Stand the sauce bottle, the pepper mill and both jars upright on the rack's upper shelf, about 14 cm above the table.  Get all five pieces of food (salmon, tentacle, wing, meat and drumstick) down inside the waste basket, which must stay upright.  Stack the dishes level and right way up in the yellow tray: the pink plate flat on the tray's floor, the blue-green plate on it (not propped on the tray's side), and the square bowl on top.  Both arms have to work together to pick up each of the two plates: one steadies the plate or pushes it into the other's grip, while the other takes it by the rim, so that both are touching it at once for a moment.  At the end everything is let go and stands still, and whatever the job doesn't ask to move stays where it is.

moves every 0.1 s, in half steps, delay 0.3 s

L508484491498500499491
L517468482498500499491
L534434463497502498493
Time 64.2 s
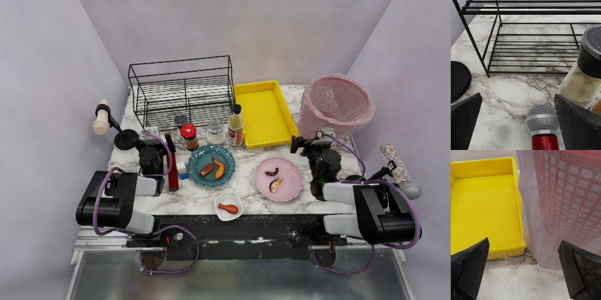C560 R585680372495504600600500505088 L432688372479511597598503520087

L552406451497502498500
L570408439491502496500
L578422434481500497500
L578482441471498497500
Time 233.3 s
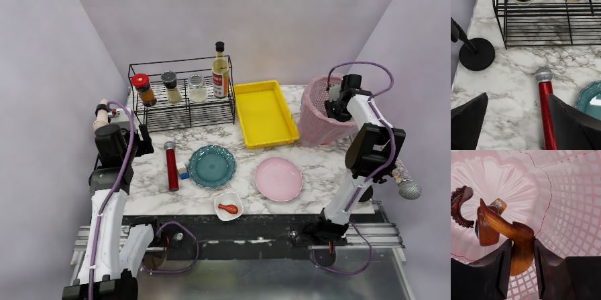C560 R625692396520588542596473511029 L428657350487545588599501515073

R498508525508492496490
R498508525508494496490
R496510524508494496490
R496510524507494497490
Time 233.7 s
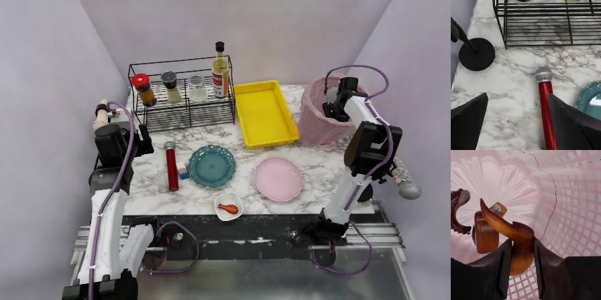C560 R626696397520589541595472512029 L428657350487545588599501515073

R497504522507494497490
R496498524508494498490
R496490524509494497490
R496488524511494498490
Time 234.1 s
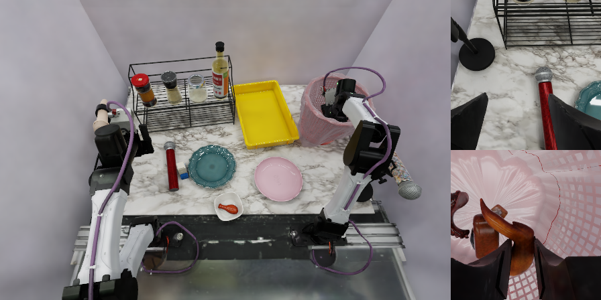C560 R626699397521589540595472513029 L428657350487545588599501515073

R496488524511494498490
R496488524511494498490
R497490519508494498490
R496492514507496500490
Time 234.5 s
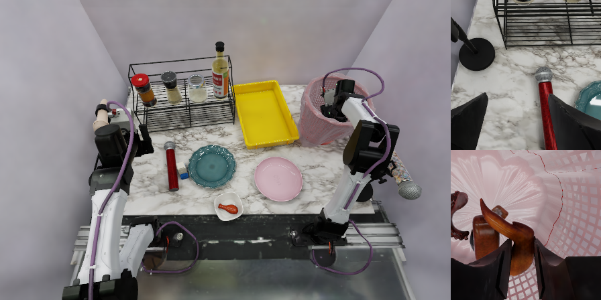C560 R626699397521589540595471513029 L428657350487545588599501515073

R496494507
R498496503
R497496501
R500494500
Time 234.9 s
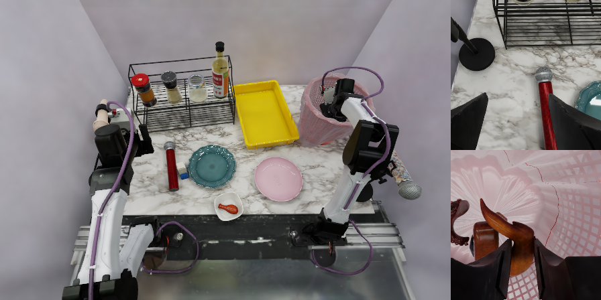C560 R626698400522587544594470514029 L428657350487545588599501515073

R500494500
R498494499
R498494499
R500494500
R500494500
R500494500
R501494498
R501494498
R501494498
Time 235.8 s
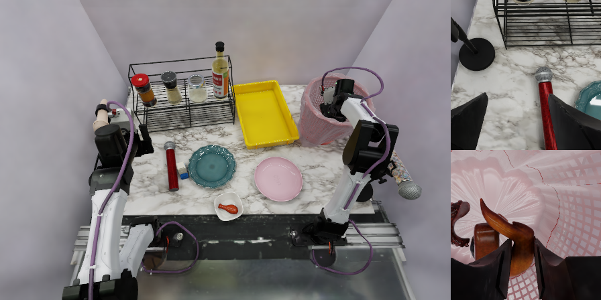C560 R625699400521587544594470514029 L428657350487545588599501515073

R501494498
R501496498
R501494498
R501496498
R501494498500500500514
R501496498500500500512
R501498498500500500512
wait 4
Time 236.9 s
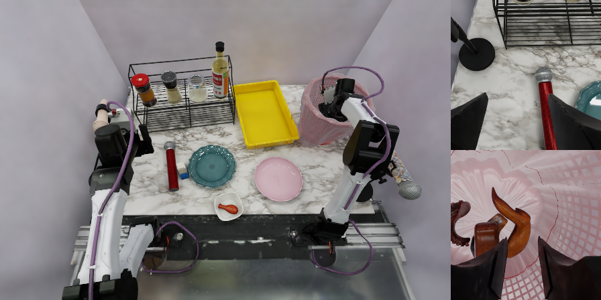C560 R625698400521587545594470514040 L428657350487545588599501515073

R499482497502502501500
R498462496505502503500
R496418495513504506500
R495378497519506508500
R494346498527508511500
R496330502531510511500
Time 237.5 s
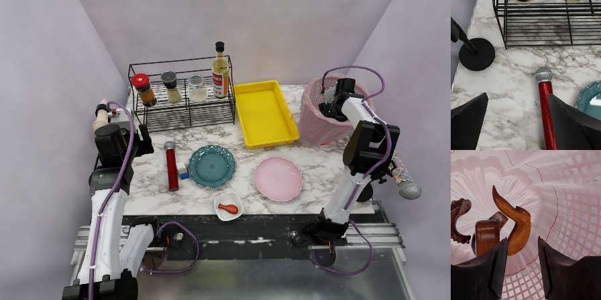C560 R625695399520587545594471514040 L428657350487545588599501515073

R497332498530510513500
R496342492526510515500
R491350489523508516500
R487356487520508516500
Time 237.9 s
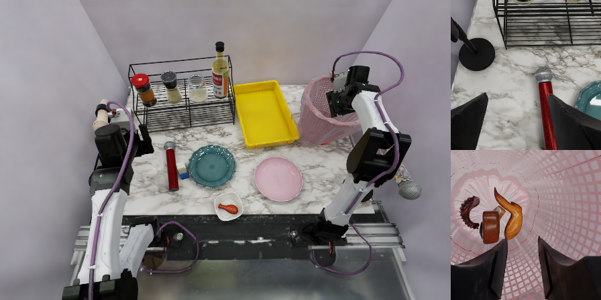C560 R624671399519580557596472507040 L428657350487545588599501515073

R468390469514502514509
R449422454508494513509
R439456444499490512507
R430490443494486508500
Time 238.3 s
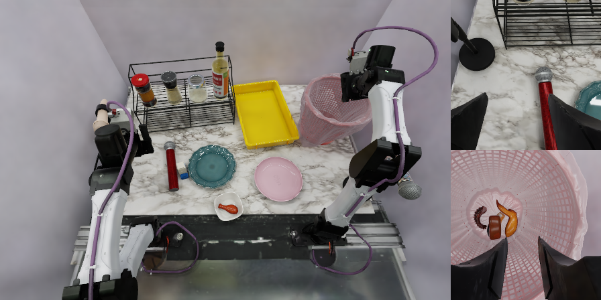C560 R623648398517572567597476501041 L428657350487545588599501515073

R419518448488480507500
R415544448485478504500
R437538468488482504500
R442532468490482501500
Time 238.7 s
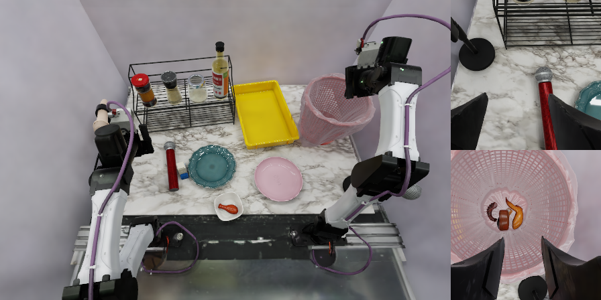C560 R615640388512572569598479505048 L428657350487545588599501515073

R440526467493482500500
R428534457491478499500
R442524468494480498500
R444520469494480498500
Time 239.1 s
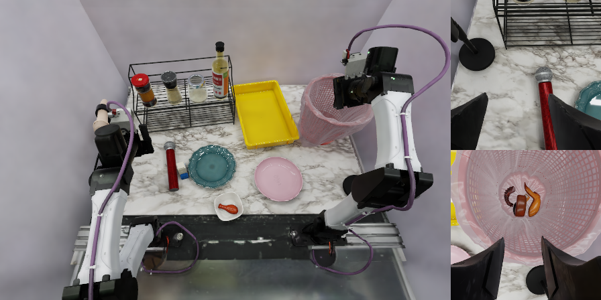C560 R606645381505576565597481514048 L428657350487545588599501515073

R444524469494480498500
R431540459489478498500
R444534469489482498500
R445530468491482496500
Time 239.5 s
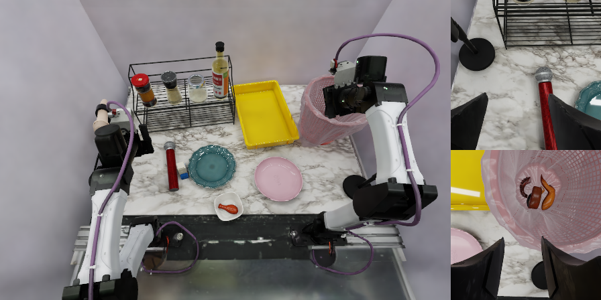C560 R597646374499577564595482524048 L428657350487545588599501515073

R445530468491482496500
R434542455488480497500
R449534465491486496500
R451532465491488496500
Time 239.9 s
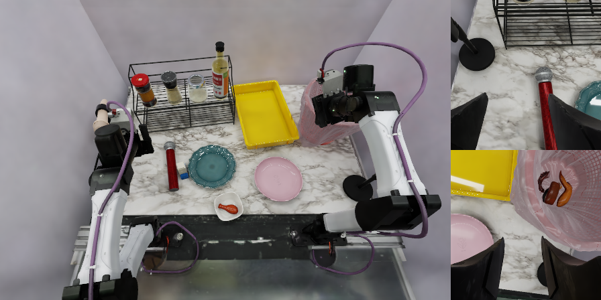C560 R587649367492579561592482534048 L428657350487545588599501515073

R451534462489488495500
R439542454486484496500
R452538463488490497500
R454538464489490495500
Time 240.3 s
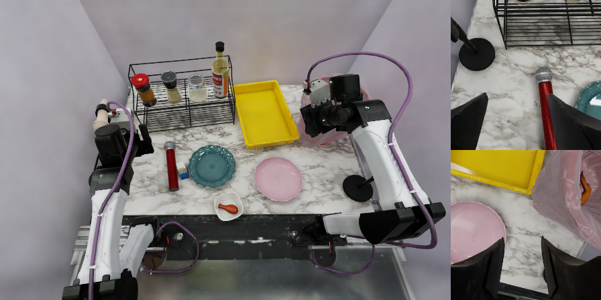C560 R578652360486581557588483545048 L428657350487545588599501515073

R452538463489492495500
R439544454487486494500
R453536466489492495500
R454538464489492495500
